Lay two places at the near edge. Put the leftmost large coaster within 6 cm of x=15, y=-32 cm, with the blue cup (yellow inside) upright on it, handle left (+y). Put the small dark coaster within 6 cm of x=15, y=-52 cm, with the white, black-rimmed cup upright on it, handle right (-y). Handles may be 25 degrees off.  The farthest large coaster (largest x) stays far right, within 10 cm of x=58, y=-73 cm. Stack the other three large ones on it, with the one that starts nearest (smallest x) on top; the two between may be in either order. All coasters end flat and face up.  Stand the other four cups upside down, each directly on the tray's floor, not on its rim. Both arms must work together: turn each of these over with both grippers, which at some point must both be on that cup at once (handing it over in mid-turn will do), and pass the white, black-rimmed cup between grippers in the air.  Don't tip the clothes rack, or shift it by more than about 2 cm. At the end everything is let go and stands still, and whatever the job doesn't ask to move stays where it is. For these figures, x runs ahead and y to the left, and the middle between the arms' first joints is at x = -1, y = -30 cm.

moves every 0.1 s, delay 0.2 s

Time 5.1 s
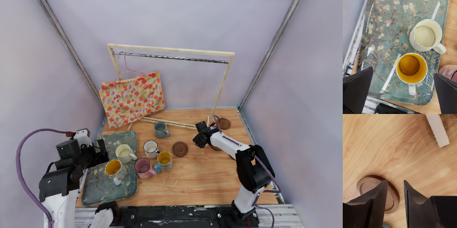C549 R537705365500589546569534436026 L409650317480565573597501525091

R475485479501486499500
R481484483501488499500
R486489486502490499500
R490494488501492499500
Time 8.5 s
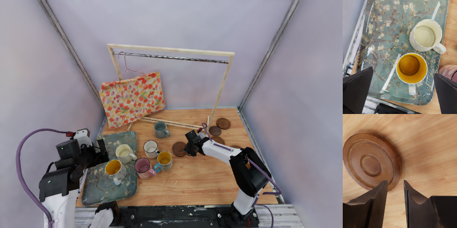C549 R521710354489588546582534454026 L409650317480565573597501525091

R502519501
R501520501
R502520500
R502518500
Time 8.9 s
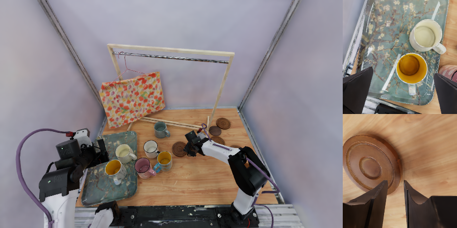C549 R521712355489588546582534454026 L409650317480565574597501525091

R502516500
R502514500
R502514500
R502514499
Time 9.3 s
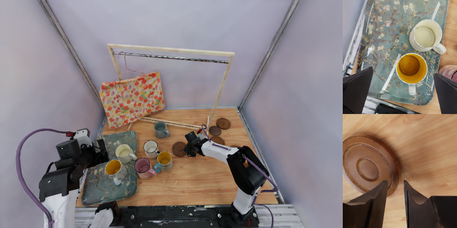C549 R521713354489588546582534454026 L409650317480565574597501525091

R502514500
R502512499
R502507499
R502505499
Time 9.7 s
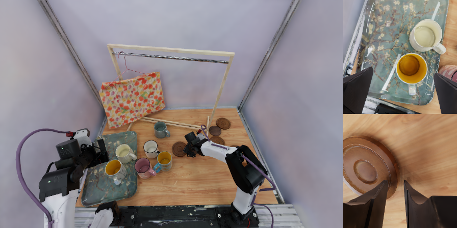C549 R521715355489588546582534454025 L409650317480565574597501525091

R502505498
R502505498
R502505497
R502505497
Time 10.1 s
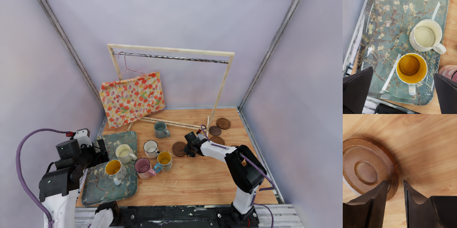C549 R521715355489588546582534454025 L409650317480565574597501525091

R502505497
R502505497
R502505497
R502505497
R502505497
R502505497499500499474
R502505497499500499474
R503504496498500499484
R504502494498500498488
R504502494498500498488
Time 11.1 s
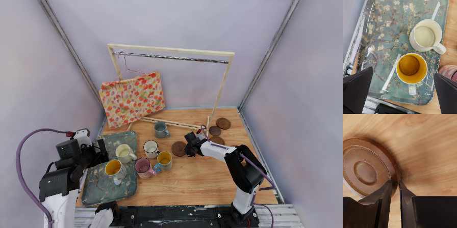C549 R520715356488588547582535455013 L409650317480565574597501525091

R504502495498500498488
R504502495
R504502495
R504502495
R505502495
R505502495
R504502495
R504502495
R503502496
R503502496
R503502496
R503502497
R504502497
R503501497
R503502497
R503502496
R503502497
R503501497
R503501497
R502501497
R498486504502500501490
R494471512505500503490
R494465512506500503490
R491459514507500504490
R489450517509500506490
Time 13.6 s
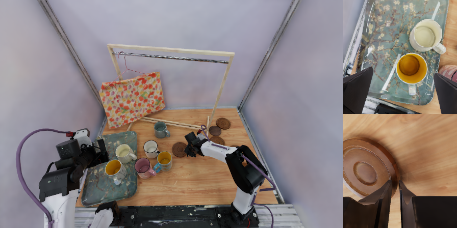C549 R522715354490589545583532454013 L409650317480565574597501525091

R488440520511500508490
R491433515513500509490
R491428512515500510490
R493430504515501511490
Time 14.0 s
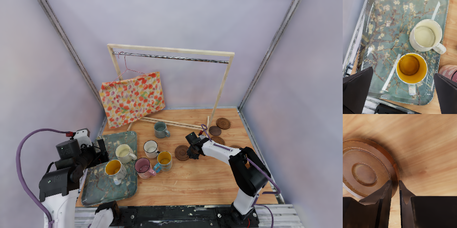C549 R526714348496593538585524452012 L409650317480565574597501525091

R495438496514501511490
R496452494512501510490
R495463487510501509490
R490468484510501509490
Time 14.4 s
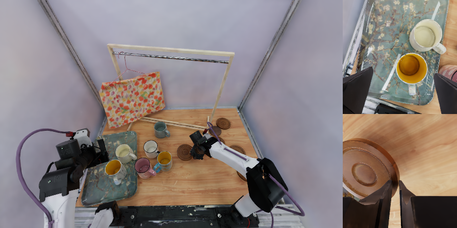C549 R530700342495592540585525453012 L409650317480565574597501525091

R487470481511501510490
R480472480512502511490
R474476481512504512490
R470480481511505512490
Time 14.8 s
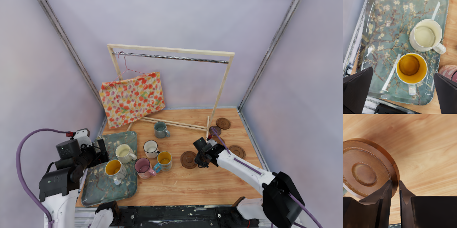C549 R534698329496593537586522455012 L409650317480565574597501525091

R471481494511506512490
R468483496510507513490
R463485496511507513490
R458489488510506514490
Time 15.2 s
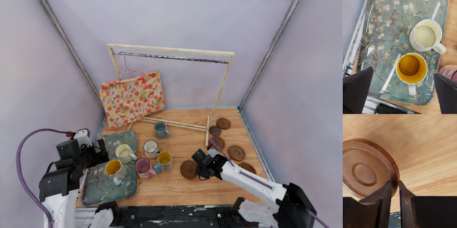C549 R533699316497593537588520457012 L409650317480565574597501525091

R460486494510506514490
R459488495509508515490
R456491495509508515490
R455493494508507515490
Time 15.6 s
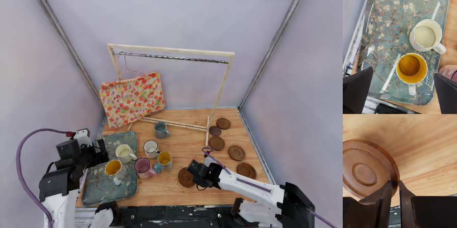C549 R530702307499593538589518458012 L409650317480565574597501525091

R455499494507507515490
R455500497507508516490
R458496503508508516490
R459496508507507517490
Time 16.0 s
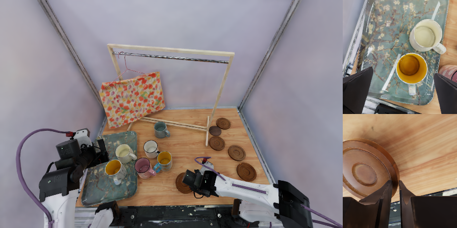C549 R526705300500592539589518458012 L409650317480565574597501525091

R459497513507507518490
R461500514507506518490
R461501513507505518490
R461495514507504518490
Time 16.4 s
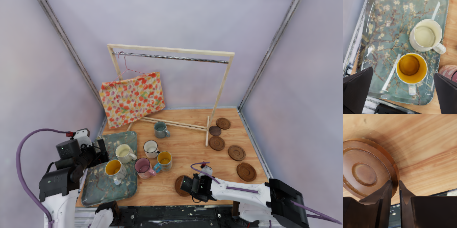C549 R525710297502592540588517456012 L409650317480565574597501525091

R460493514507504518490
R462493513506503517490
R464493512505503516490
R465494512505503515490
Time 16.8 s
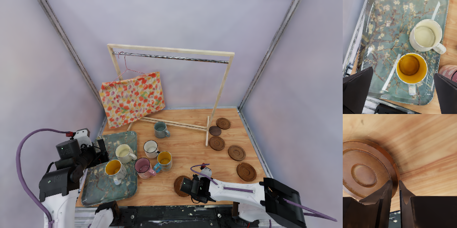C549 R524714298500591541587520455012 L409650317480565574597501525091

R466494511505502515490
R467496510504502514490
R468499510504502514490
R469499510504502514490
